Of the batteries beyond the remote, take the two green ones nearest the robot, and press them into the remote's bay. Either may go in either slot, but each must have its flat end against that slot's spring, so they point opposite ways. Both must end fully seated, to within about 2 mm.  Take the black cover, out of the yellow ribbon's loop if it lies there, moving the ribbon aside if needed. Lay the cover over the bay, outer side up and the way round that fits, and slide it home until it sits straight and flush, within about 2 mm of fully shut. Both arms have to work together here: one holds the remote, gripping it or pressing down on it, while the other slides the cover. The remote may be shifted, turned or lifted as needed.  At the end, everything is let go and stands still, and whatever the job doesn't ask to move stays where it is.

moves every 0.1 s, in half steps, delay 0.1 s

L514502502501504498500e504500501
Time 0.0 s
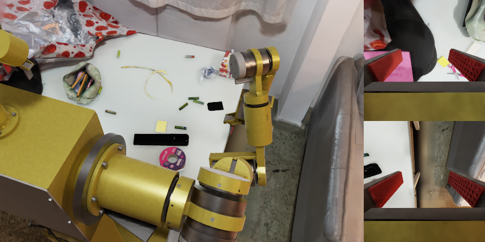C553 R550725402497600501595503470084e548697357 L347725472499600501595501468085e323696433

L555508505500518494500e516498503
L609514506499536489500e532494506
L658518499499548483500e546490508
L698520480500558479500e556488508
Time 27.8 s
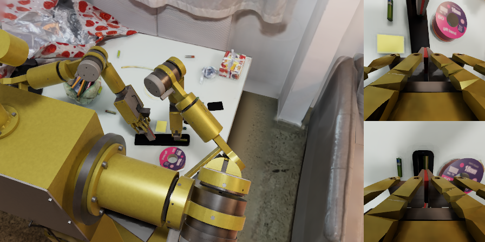C553 R494746415500600500498500400000e532699365 L472747416541587473487476404000e364691426

R503504499
R503504499
R504502501
R504502501
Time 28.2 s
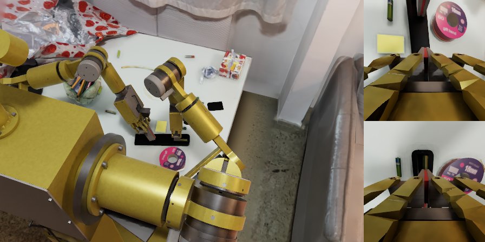C553 R494746415500600500498500400000e532699364 L472747416541587473487476404000e364691426

hold
R503504499
R503504499
hold
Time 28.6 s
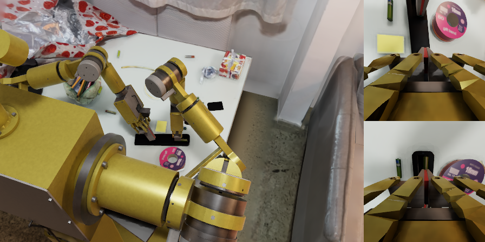C553 R495747415500600500498500400000e532699364 L472747416541587473487476404000e364691426

R503502499
R504504499
R503504499
R502504501e492506498
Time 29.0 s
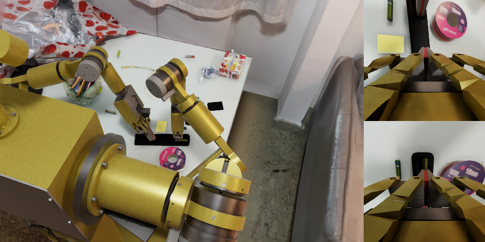C553 R495747415500600500498500400000e533699364 L472747416541587473487476404000e364691426

R504502501
R500500500
R500500500
hold
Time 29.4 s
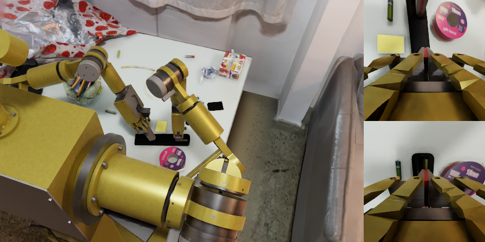C553 R496748415499600500498500400000e532700363 L472747416542587473487476404000e364691426

hold
R500490500
R500480500
R499474502500514500540
R500472500500528500540
R497470501500516500540
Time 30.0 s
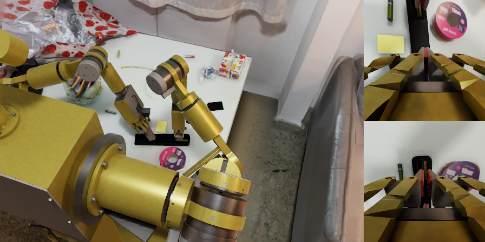C553 R496744415500600500490500401016e531699365 L472747416542587473487476404000e364691426

R497470501502502501525
R499484502502500501511
R500498500500500500505e510494503
Re510494503
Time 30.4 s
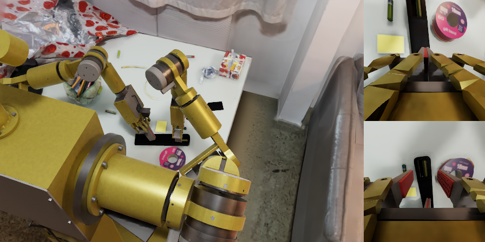C553 R496739415500600501486501401049e529698366 L472747416542587473487476404000e364691426

hold
hold
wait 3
R494502511e500494506
R487508534e504478520
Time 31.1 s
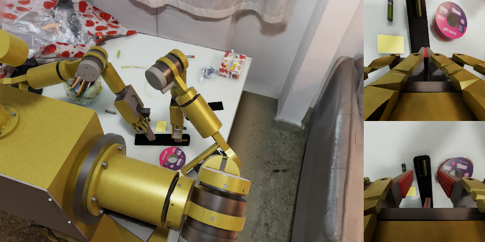C553 R496739416500600500486500401049e530696367 L472747416542587473487476404000e364691426

R482516557e507464532
R482520568e505456537
R489518561e503456535
R497510541e503470522
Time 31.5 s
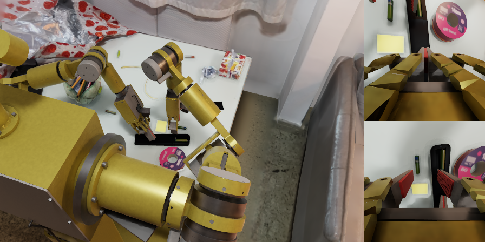C553 R492743428500600500485500401049e531690373 L472747416542587473487476404000e364691426

R501502517e501488509
hold
hold
hold
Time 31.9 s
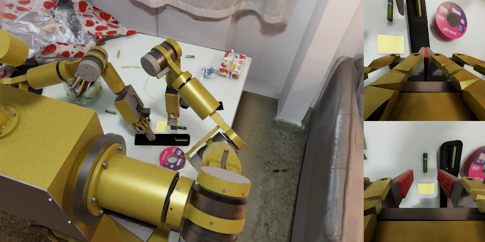C553 R492744431500600500485500401049e531687375 L472747416542587473487476404000e364691426

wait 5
R507504498500500500477
R513506498500500500477
R518506497500500500484
R522508497
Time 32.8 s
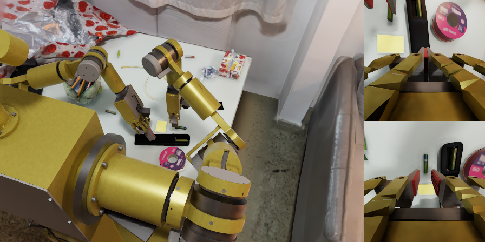C553 R493744431500600501486501401023e532687375 L472747416542587473487476404000e364691426

R522510497
R522510497
R520512498
R520512498
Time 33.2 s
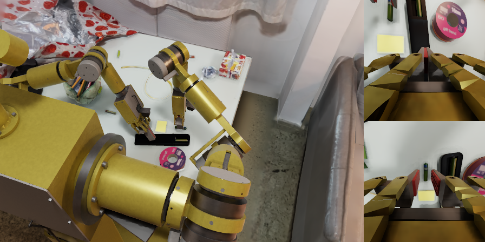C553 R498746431500600501486501401023e535688373 L472747416542587473487476404000e364691426

R514516496
R509522499
R504518499
R503512499
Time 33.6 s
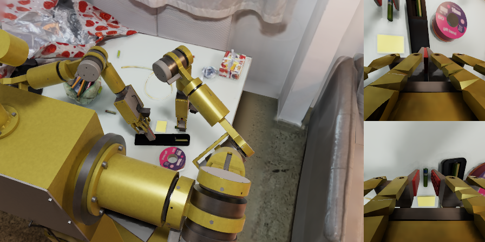C553 R500750430500600501486500401023e537690371 L472747416542587473487476404000e364691426

R501508498e489510494
R501506498e489510494
R498504499499498502488
R500500500500498500488
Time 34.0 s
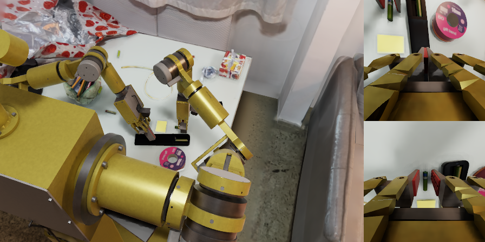C553 R501752430500600500486500401022e537691370 L472747416542587473487476404000e364691426

R502500501500500500491
hold
hold
hold
